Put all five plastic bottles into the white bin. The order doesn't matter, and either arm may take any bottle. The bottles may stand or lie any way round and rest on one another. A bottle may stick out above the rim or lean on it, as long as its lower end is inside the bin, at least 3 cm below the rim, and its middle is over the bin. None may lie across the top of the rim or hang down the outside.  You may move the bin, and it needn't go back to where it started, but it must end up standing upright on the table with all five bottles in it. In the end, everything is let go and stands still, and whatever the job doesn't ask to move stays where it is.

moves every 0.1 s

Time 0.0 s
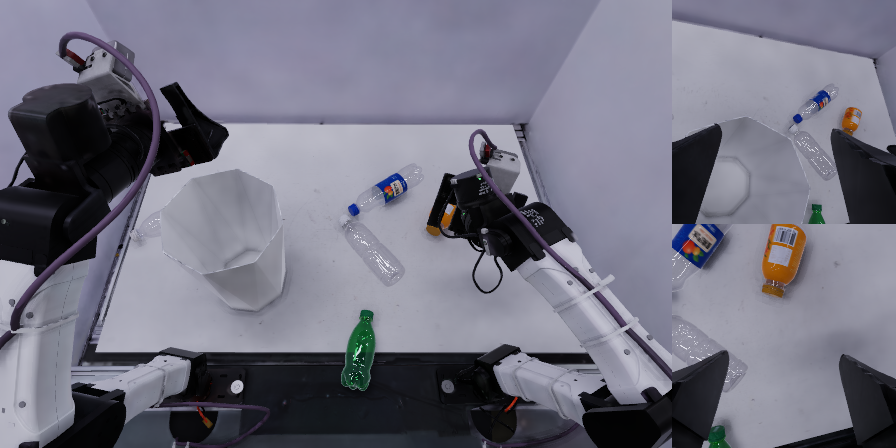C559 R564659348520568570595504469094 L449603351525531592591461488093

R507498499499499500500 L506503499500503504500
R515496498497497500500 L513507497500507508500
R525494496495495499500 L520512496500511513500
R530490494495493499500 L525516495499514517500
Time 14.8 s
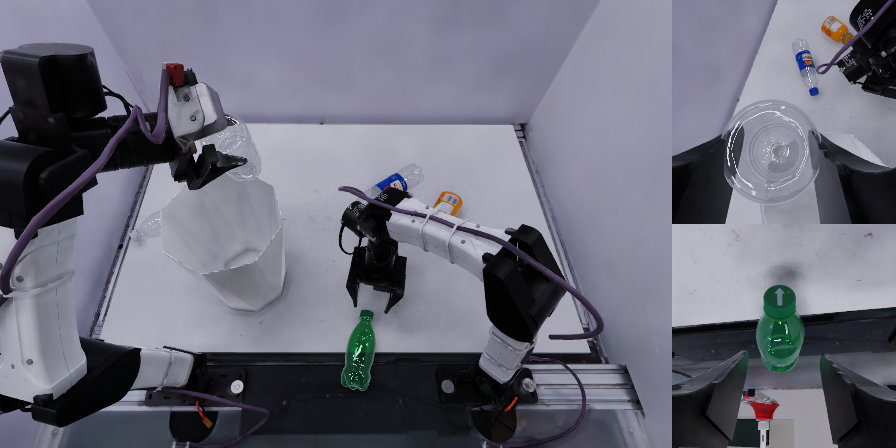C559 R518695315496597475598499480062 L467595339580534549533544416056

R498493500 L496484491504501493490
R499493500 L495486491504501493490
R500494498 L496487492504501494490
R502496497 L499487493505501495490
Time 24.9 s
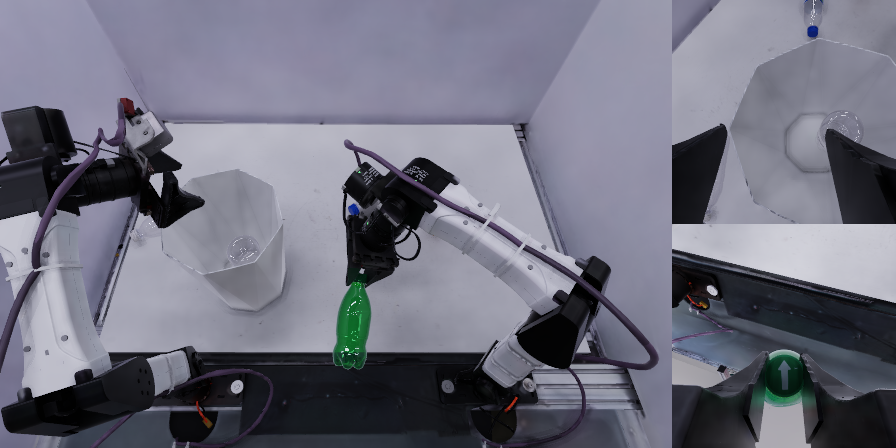C559 R508661316467594497594533503028 L439625345567545559562511422084

R494464509518494506490 L475491505504491500500
R493462509519494507490 L473491507505491502500
R493465508518494507490 L475491507506493502500
R492459508520494509490 L472492508507492504500
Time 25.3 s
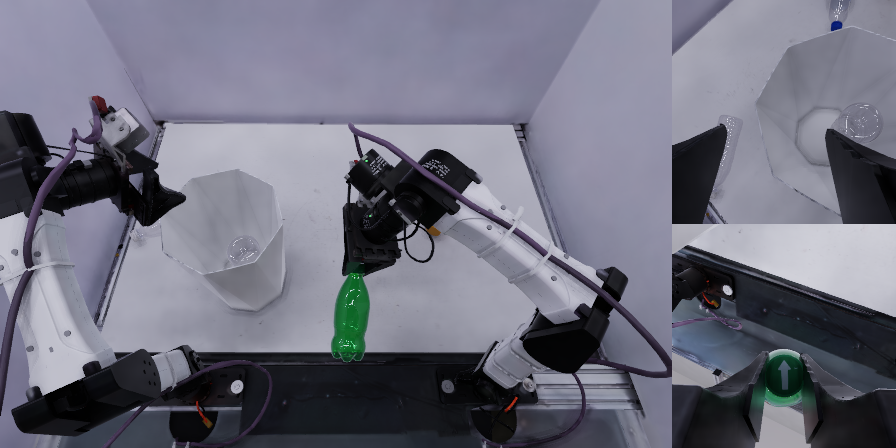C559 R506651317460591507591539513028 L430624346560544567570512430084

R492456509522494510490 L470492509508492504500
R492461509520495508490 L473492509508493504500
R491459510521495509490 L470493510508492505500
R490456511522495510490 L469494510508492506500
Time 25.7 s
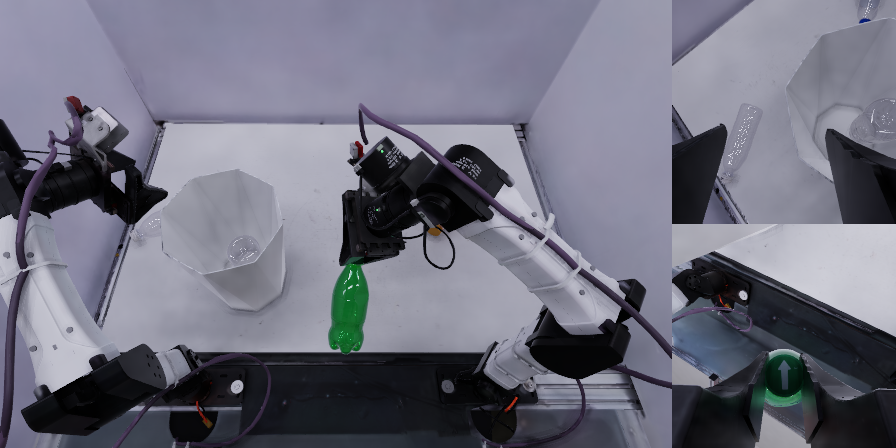C559 R504639318452586518587543525028 L421623347551543575577516438084

R490462511520496509490 L472496510507493505500
R489457511521495510490 L469499509506492506500
R488454511523495511490 L467501509506492506500
R487458512521496510490 L470501509506493506500
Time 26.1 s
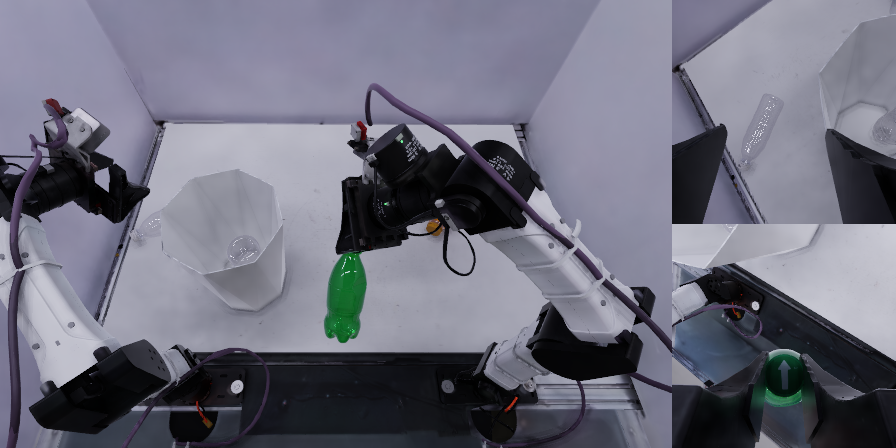C559 R503629318444579527582546535028 L414624348544542580581520445084

R485457513522496511490 L469506507505492507500
R483454514523496512490 L469510506505491507500
R483458515521497511490 L473509505504492507500
R479454516523496512490 L476510502504492508500
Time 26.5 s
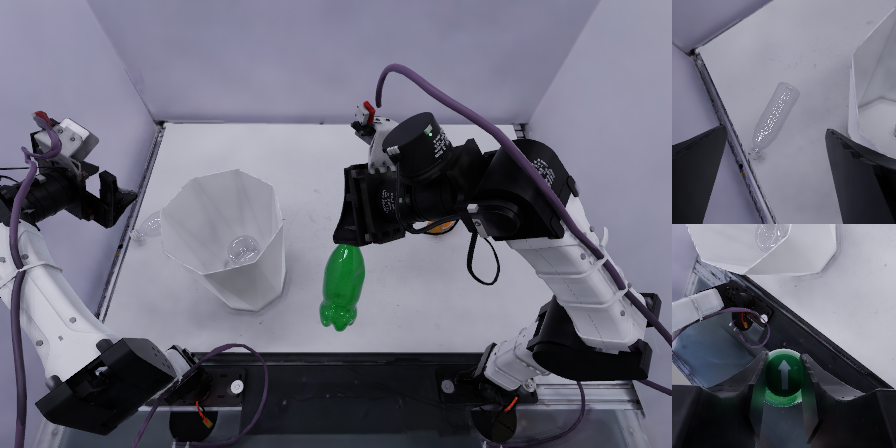C559 R501618317436569534575546547028 L405628349536541584585522453084

R475453518524496512490 L481511501504493509500
R475462518521497511490 L484511500503494508500
R471459520523497512490 L487504501503495508500
R470457520524497512490 L489497504503496507500
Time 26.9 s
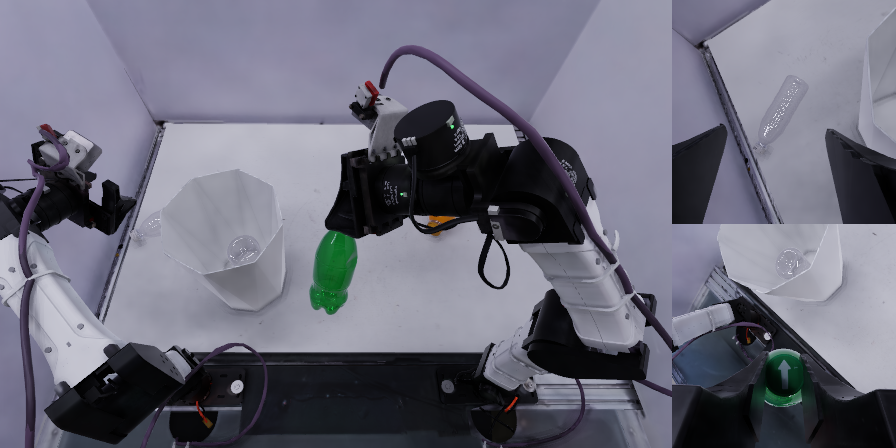C559 R499609318429558540569544558028 L403632348531541586586525456084

R471459519522498512490 L490497504502497506500
R466456521524497513490 L492498503501497505500
R462458524525497512490 L493498502501498504500
R465462522521498511490 L493498502501498504500
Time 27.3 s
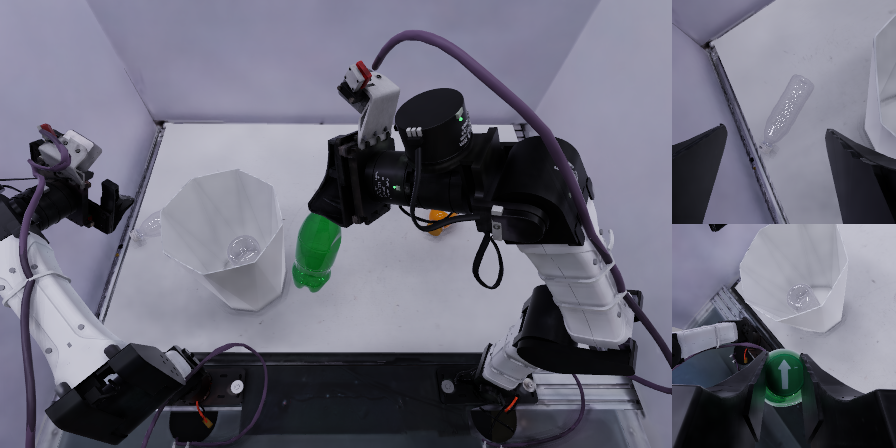C559 R492599321422544545561537570028 L402632349529541586586528457084

R459464524522498511490 L495498502501498503500
R457468524523499510490 L496499501
R451470526524498510490 L498499501
R446472528525498510490
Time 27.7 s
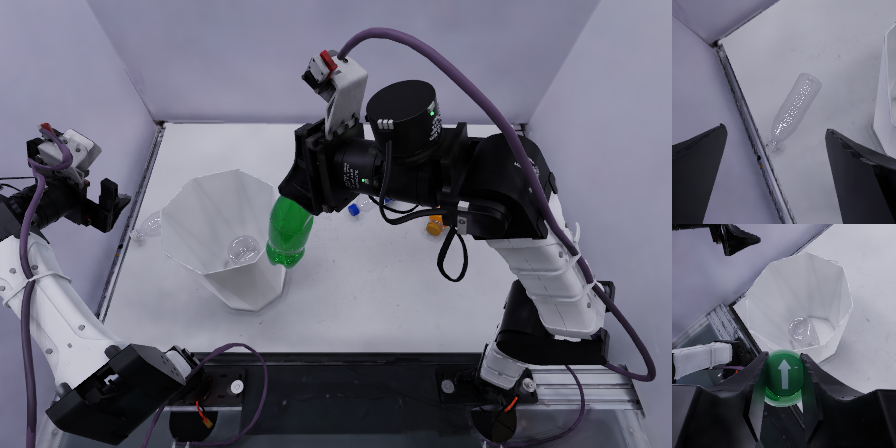C559 R482595325419535546556527578028 L400631349527541587586531459084

R445475530524499510490
R445478530524499510490
R446479528524499510490
R448479527523499510490
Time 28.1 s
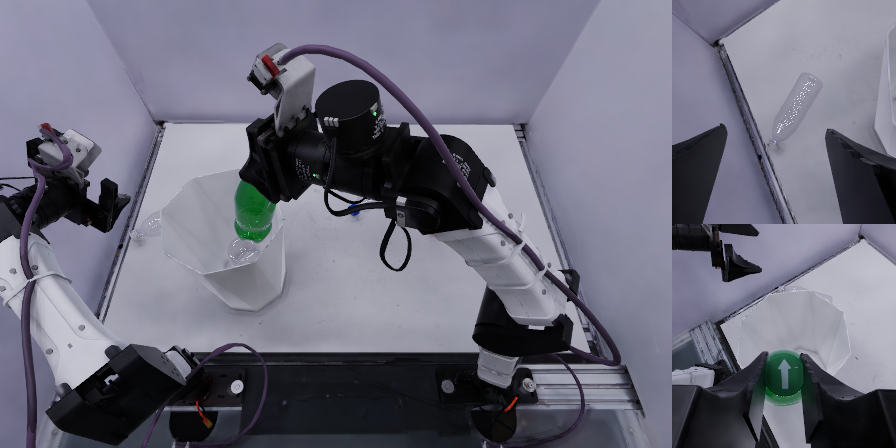C559 R468595331416526547552515584028 L400632349527541587586532459084

R459481521519500509490
R462485520517501508490
R468483517515501509490
R470480516515501510490
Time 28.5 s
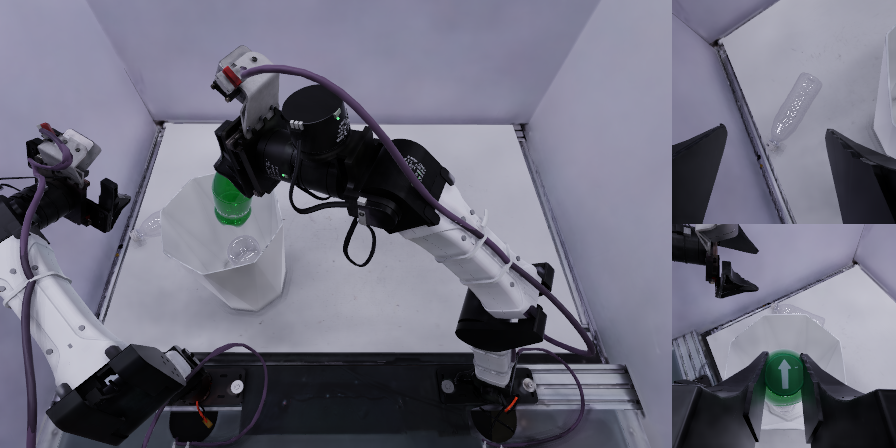C559 R460596334414521547549506587028 L400632349527541587586531459084

R471483515513501509490
R472487514512501508490
R475487512511501508490
R479485510510501508490
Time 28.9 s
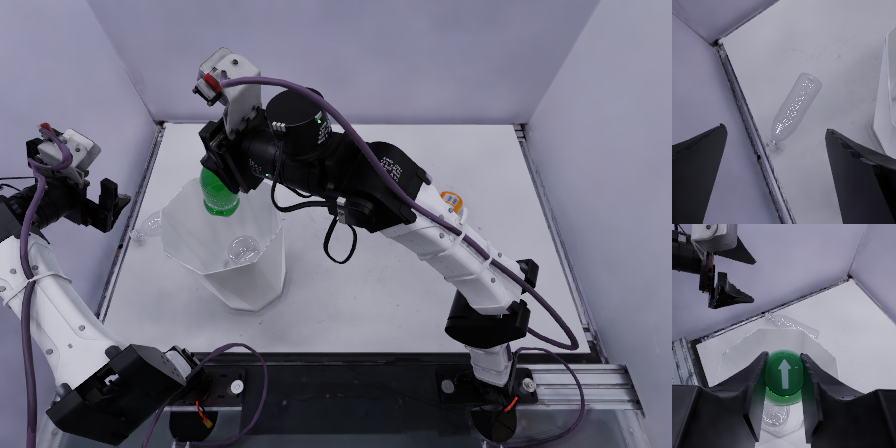C559 R455597337414517548548500588028 L400632349527541587586531459084

R481484509509501508490
R480488509508501507490
R479490509508501507490
R482488507508501508490
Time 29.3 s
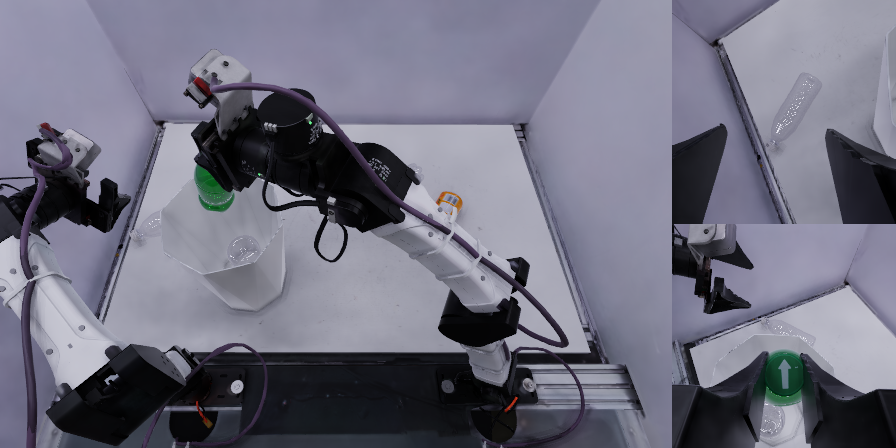C559 R452597339413515548548497588028 L400632349527541587586531459084

R485484505507501508490
R487485504506501508490
R490485503505501507490
R490486504505502507490
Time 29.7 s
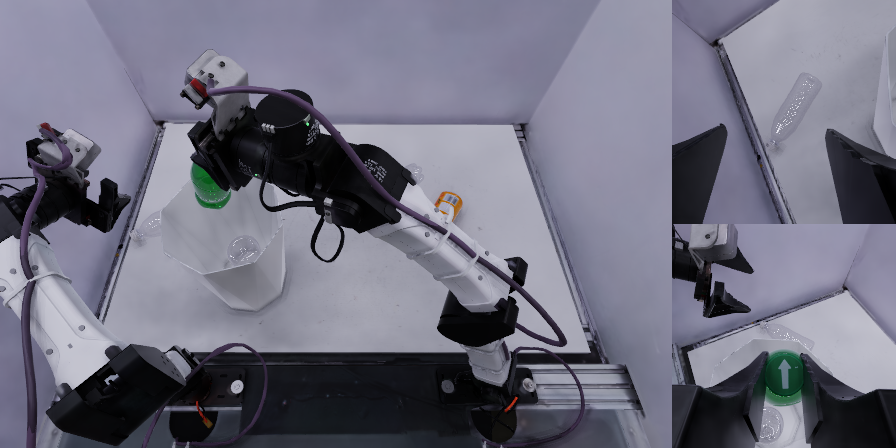C559 R451597339413513548547495588028 L400632349527541587586531459084

R490486504505502507490
R491486504504502507490
R493488504503502506490
R497489504502502505490
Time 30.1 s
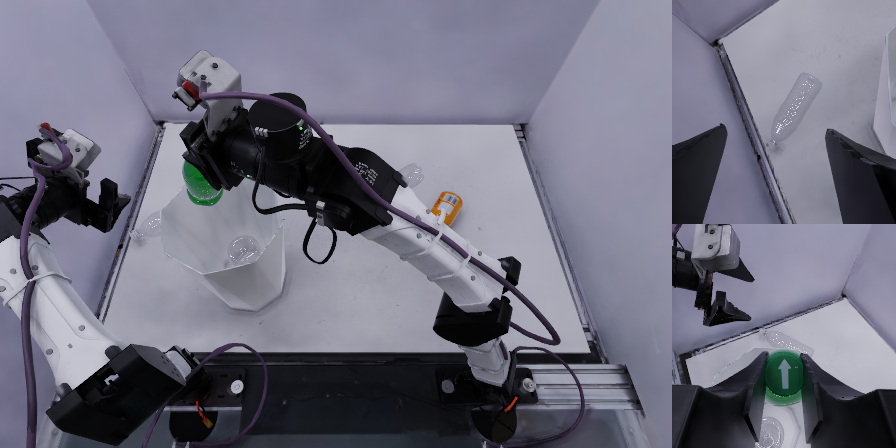C559 R448596340413510549548495587028 L400632349527541587586531459084

R500489503502501504490
R502491500501500503490
R502494499
R501498499
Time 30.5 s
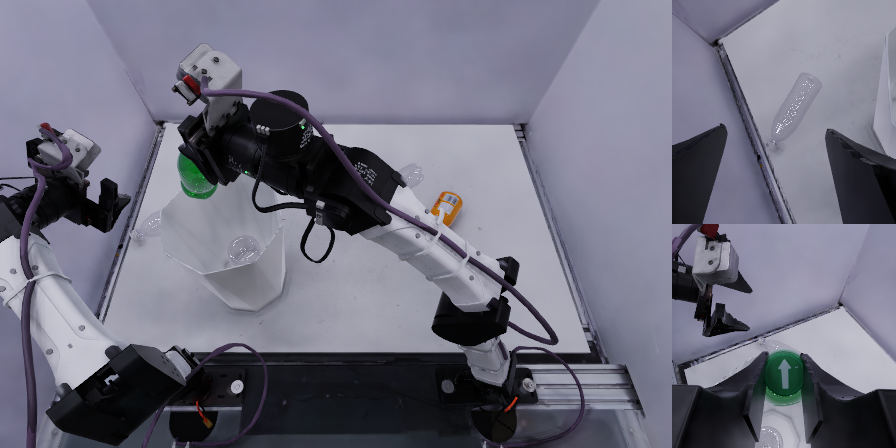C559 R448594340413506549549495587028 L400632349527541587586531459084

R502500499
hold
R500505500
R500506500
R500506500
R500506500
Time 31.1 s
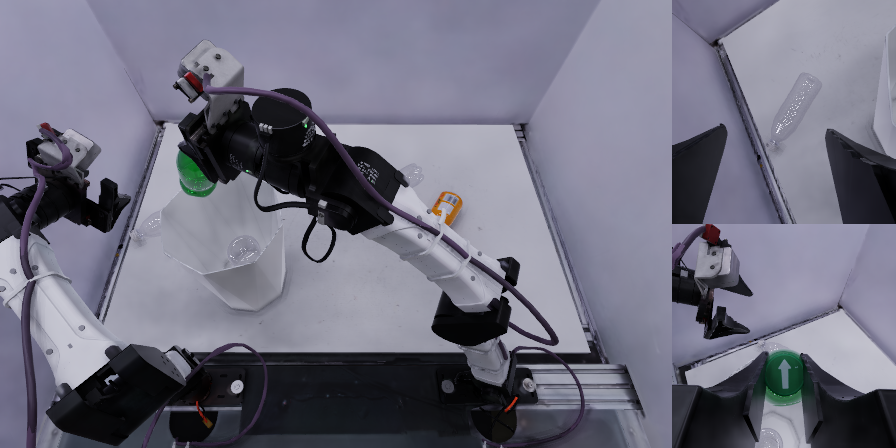C559 R449592340413505549549495587028 L400632349527541587586531459084

R500505500
R500505500
R500504500
R499502500
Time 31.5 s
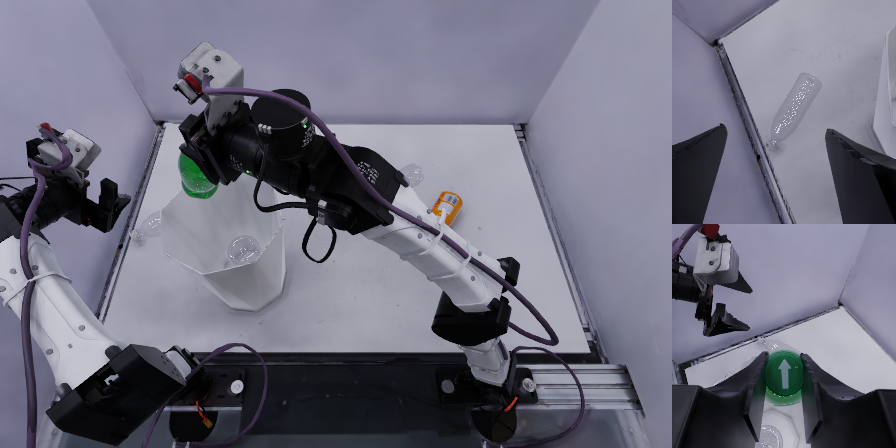C559 R449593340413506549549495587028 L400632349527541587586531459084

R499502499
R499502499
hold
hold
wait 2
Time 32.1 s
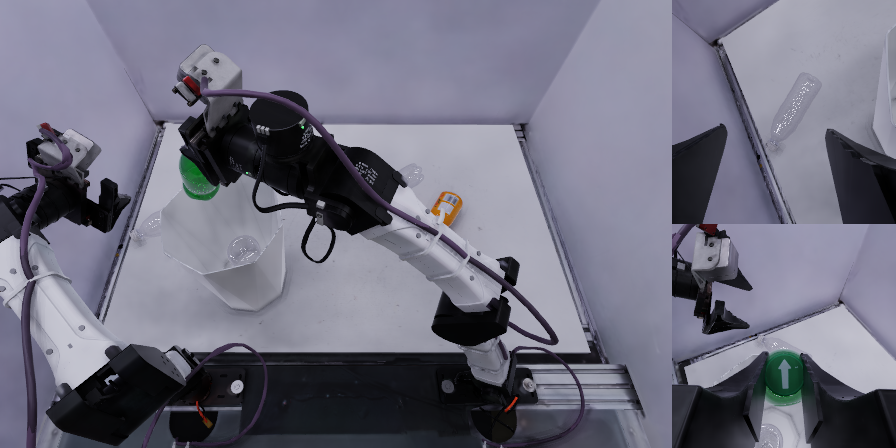C559 R448594340413507549549495587028 L400632349527541587586531459084

R500498500
R501497499
R501497499
R496506500500500499505
R493514501499499497500
R489525503497499494500
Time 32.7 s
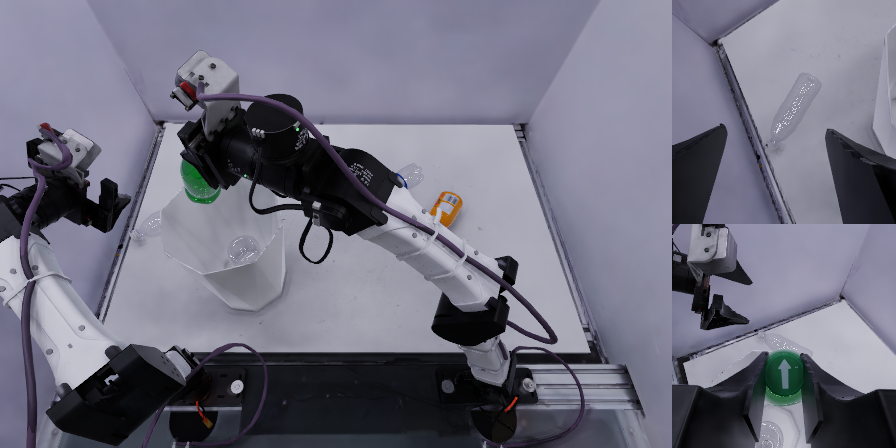C559 R448597340413510549549494587028 L400632349527541587586531459084

R487531505496499494500
R484540507495499492500
R482551509494498490500
R481553509493498490500
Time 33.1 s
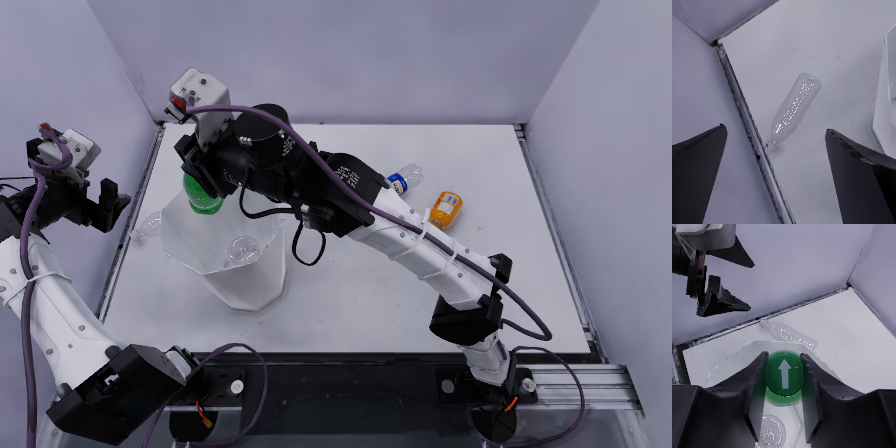C559 R445604341413516547547494588028 L400632349527541587586531459084

R481555509493498490500
R482552511493499491500
R483553511493500491500
R484553511493500491500
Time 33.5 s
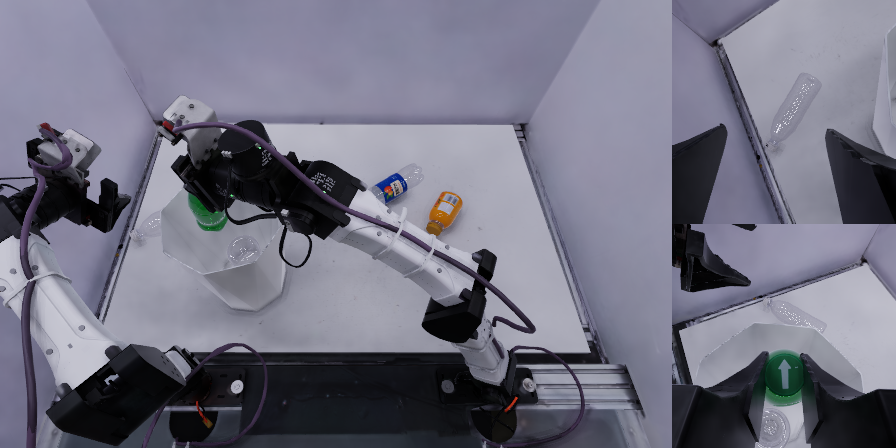C559 R440620342414528544544495590028 L400632349527541587586531459084

R485554511493500491500
R486554511493499491500
R487555511493500491500
R488555510493500491500
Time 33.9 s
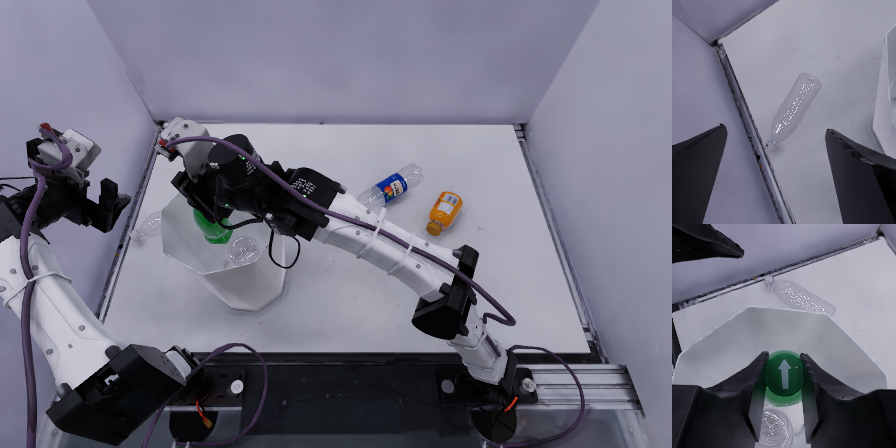C559 R437631344416536541543496590028 L400632349527541587586531459084

R488556509493500491500
R489556509493499492500
R490556509493499492500
R490555509493500492500
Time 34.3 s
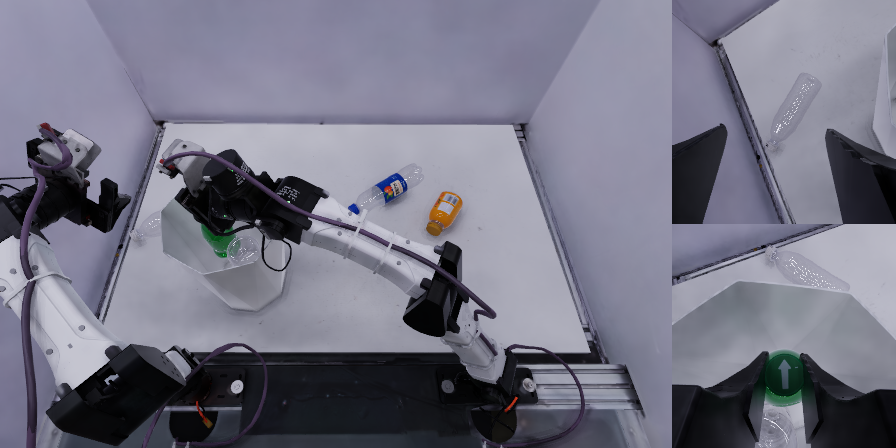C559 R435648345420547537541498591028 L400632349527541587586531459084

R489550509494500494500
R491538507495500496500
R493533507496500497500
R495528507496500498500
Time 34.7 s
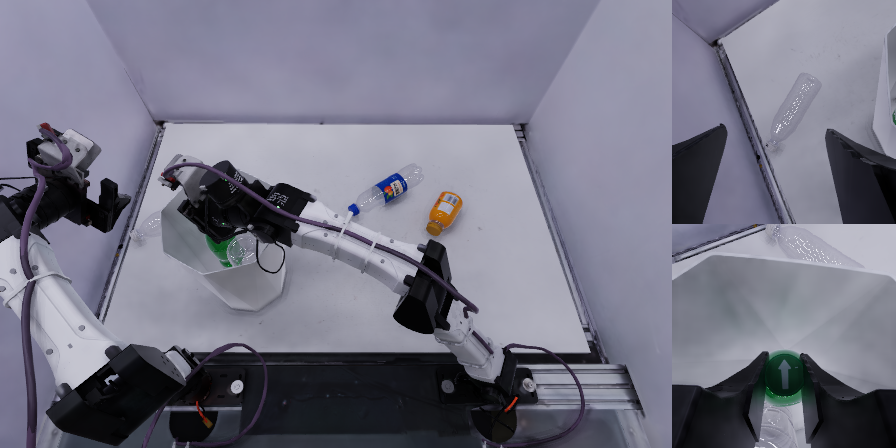C559 R433658346422553534540499592028 L400632349527541587586531459084

R495528507497501497500
R494530507497501497500
R495529506497501497500
R495525506497501498500
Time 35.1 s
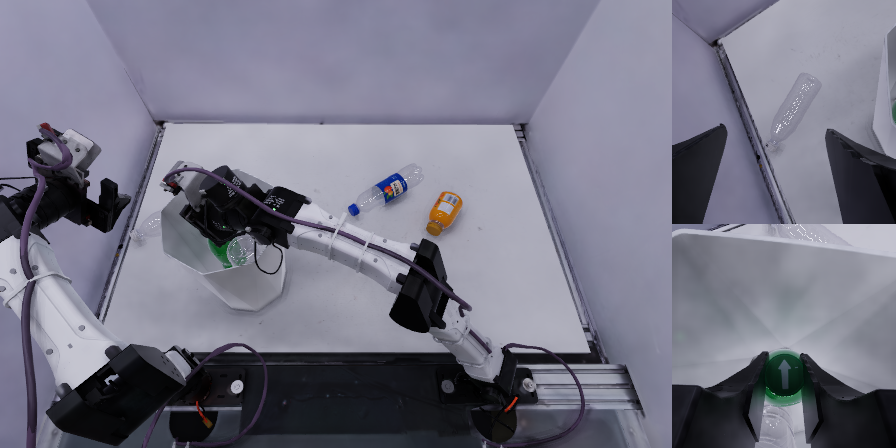C559 R432664346424556533540500592028 L400632349527541587586531459084

R496520506497501498500
R496519506
R496520506
R497517506498501499500
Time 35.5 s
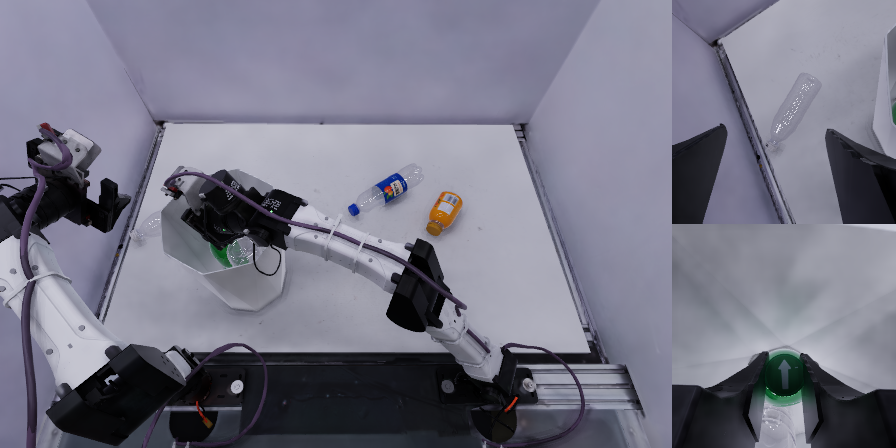C559 R432668346425558532539501592028 L400632349527541587586531459084

R497513506
R498512506
R498512506
R498511506
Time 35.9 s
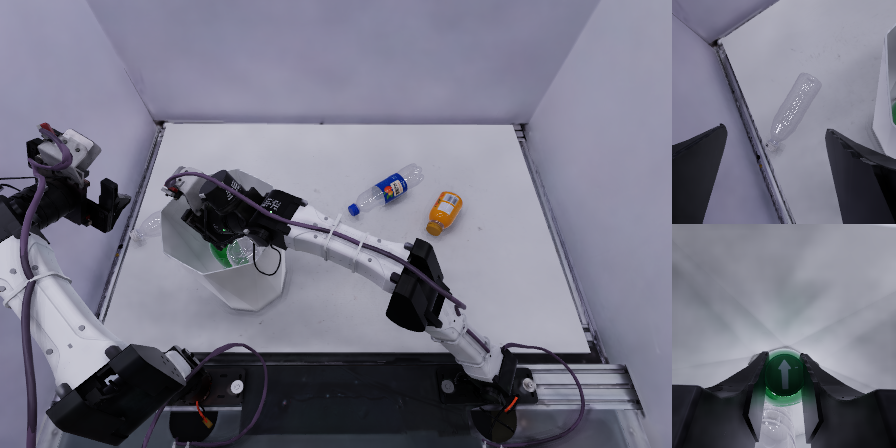C559 R431668347425558531539501592028 L400632349527541587586531459084

R498510505
R498510505
R498509505
R499505504
R499500502
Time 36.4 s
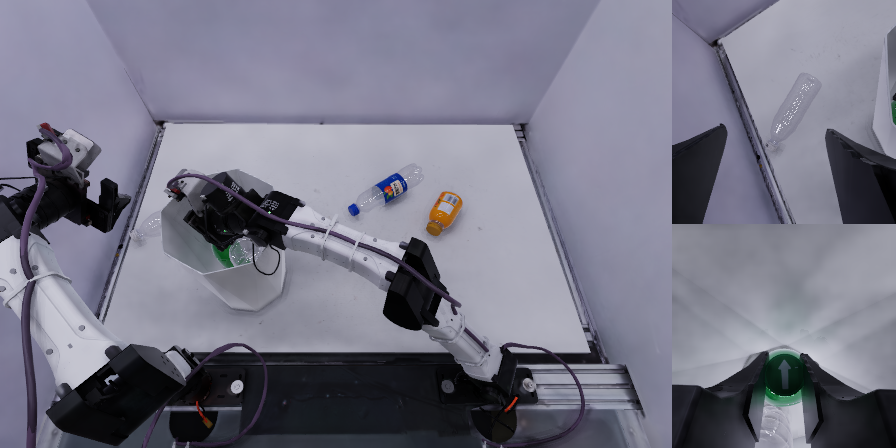C559 R431672348426559531540502592028 L400632349527541587586531459084

R499495500
R498494499
R499494499
R499495499
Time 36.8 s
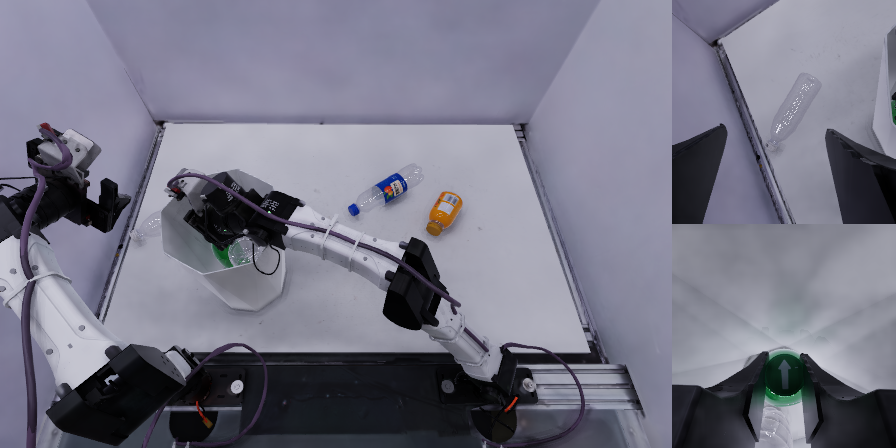C559 R431672348426559532540502591028 L400632349527541587586531459084

R499495499
R499495499
R499495499
R500496499
R500497499
hold
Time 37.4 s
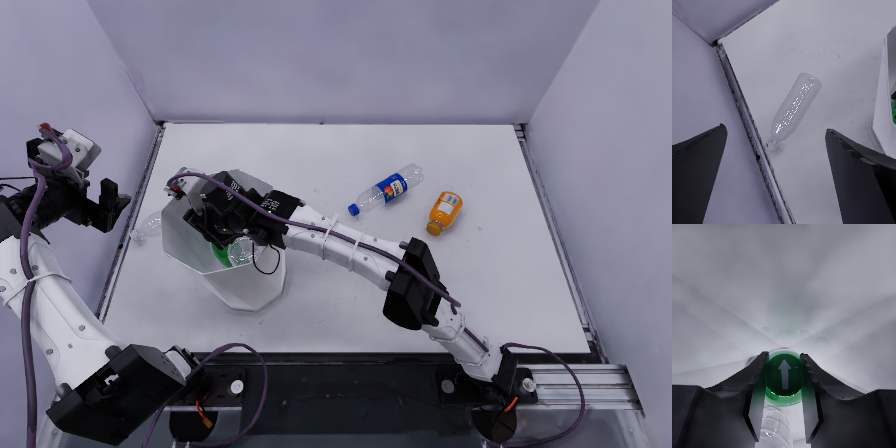C559 R431671348425558532540502591028 L400632349527541587586531459084

hold
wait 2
R501499499500500500519
R500499499500500500519
R501499500500500500516
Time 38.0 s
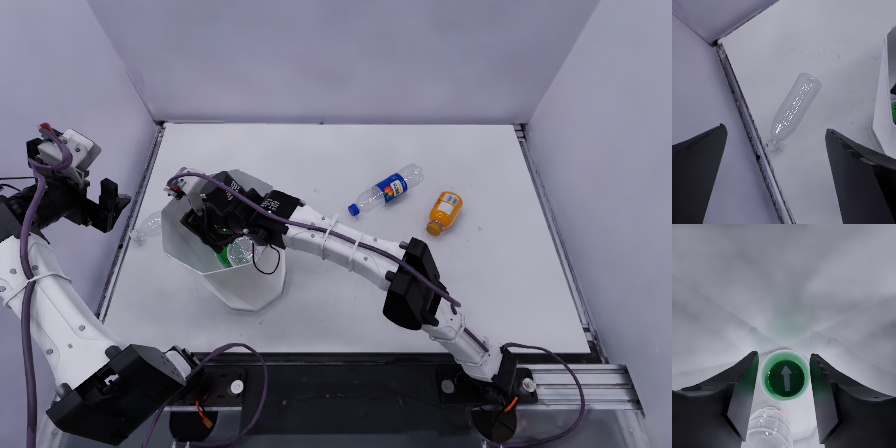C559 R431671348425558532540502591045 L400632349527541587586531459084

hold
hold
hold
hold
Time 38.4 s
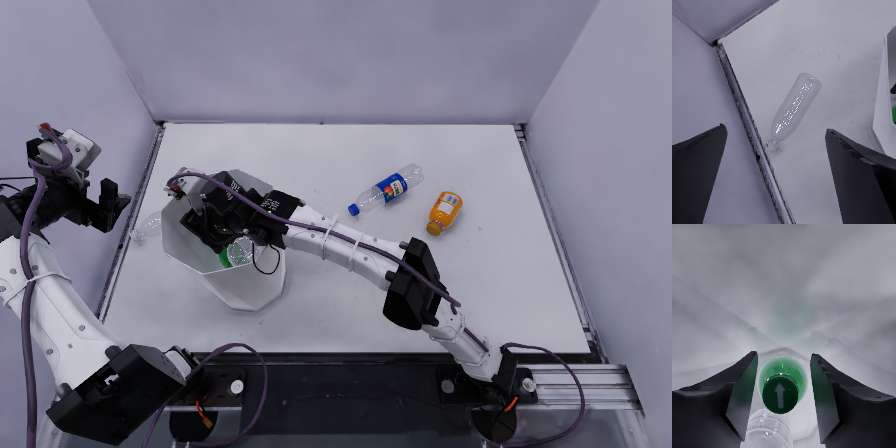C559 R431671348425558532540502591046 L400632349527541587586531459084

hold
hold
R505488498 L502497498498496498466
R509476498501501500500 L505493497496493495466
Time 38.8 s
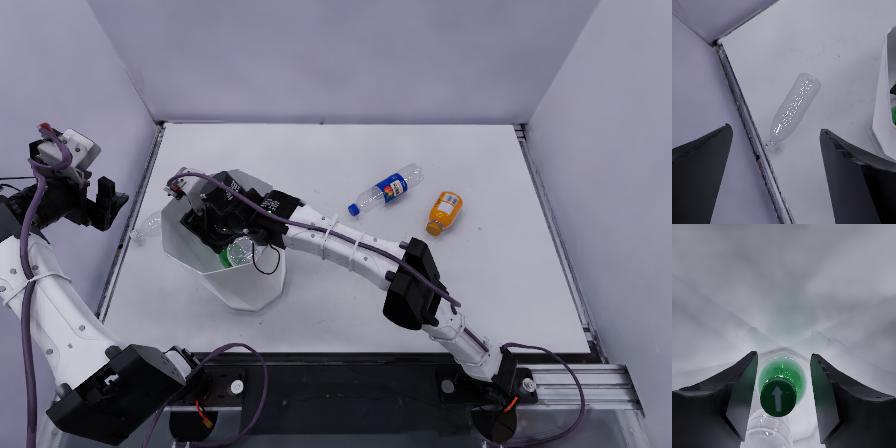C559 R431671348425559532540502591046 L401632349527541587586530460064

R516462497502502501500 L507491495494489493476
R521449497503503502500 L507489493493486492500
R524445497503504502500 L504486492493484493500
R527442500503505503500 L502486491492483492500
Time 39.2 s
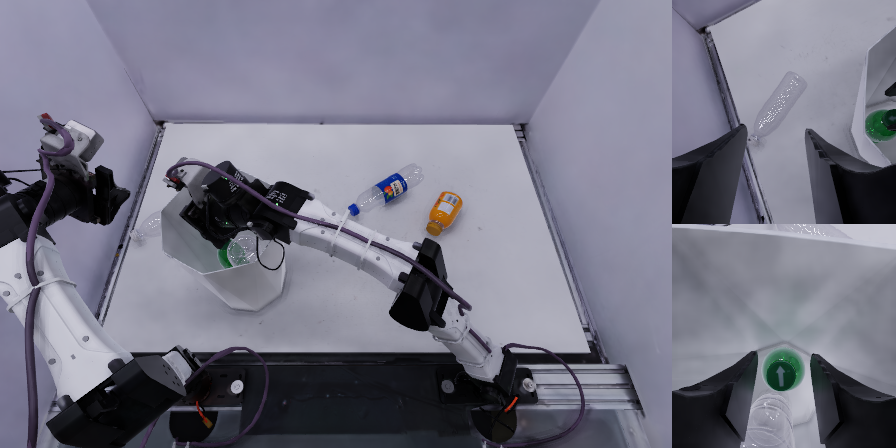C559 R434663347425557532540502591046 L404630348524544587591521464051

R529446503503506502500 L502487491491482492500
R532454504502506501500 L502489491491482492500
R535457508502507500500 L503492490490482492500
R537459509502507500500 L503493489489481492500
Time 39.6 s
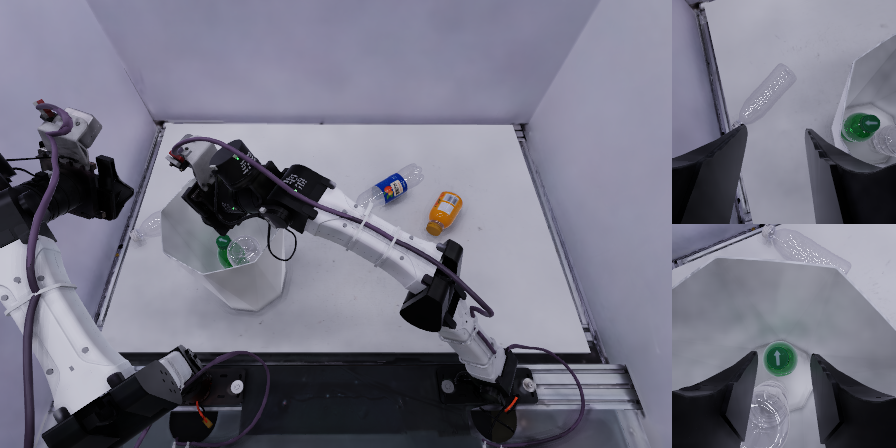C559 R441646346423553535542502591046 L408627346517550585596510474051

R538458510502507500500 L502492489489481492500
R540459510502508501500 L503494488488481492500
R542460510502508501500 L503497488487480492500
R539468509502507500500 L501501489487482493500
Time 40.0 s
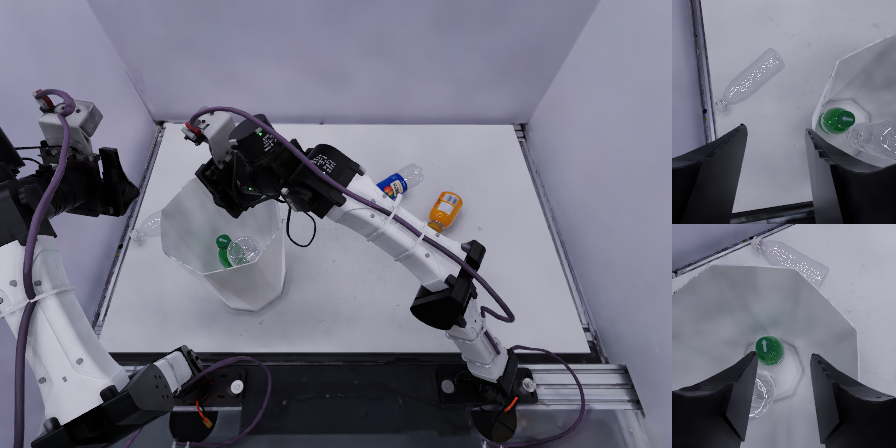C559 R450634349423549540546501589046 L412625343512558581599501485051

R541473511501508499500 L503506488485481493500
R542479514500508498500 L504511486483480493500
R545487520499509496500 L508516485481479493500
R548490525498510496500 L509518485480479493500
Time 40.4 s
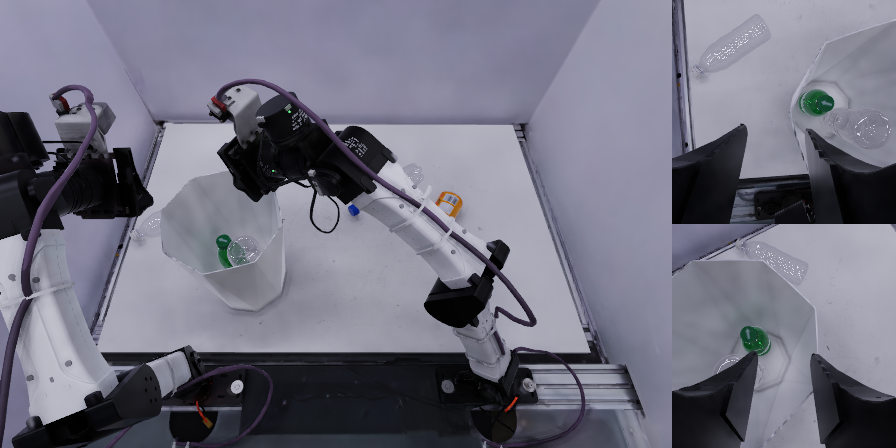C559 R460627353425549545552501586046 L418629339509570571600491497051

R547495527498511496500 L507519484479478494500
R545500527497510495500 L507519485479478495500
R541506527497509495500 L506517487481479497500
R538514528495509494500 L505515488483480498500
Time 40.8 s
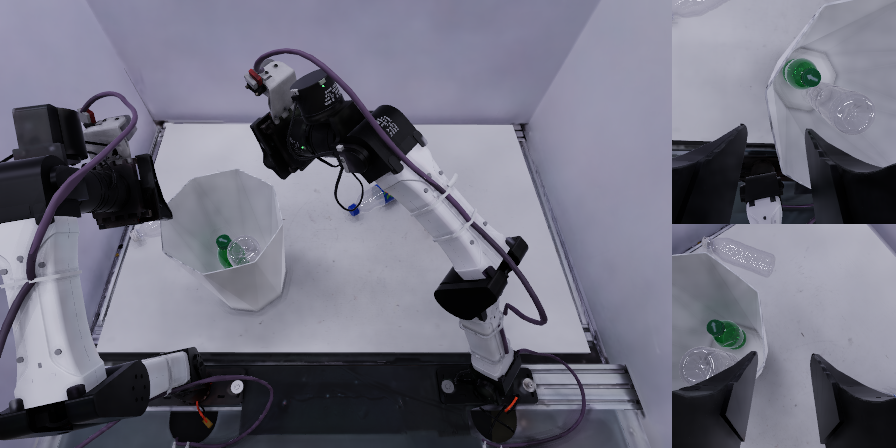C559 R473625363431551552561501579046 L424635335506583555598485512051

R535520530495509494500 L498507492489484500500
R532523529495509494500 L493501496495487502500
R522521520496506495500 L490496499499491503500
R517518518497505496500 L491495501501493504500
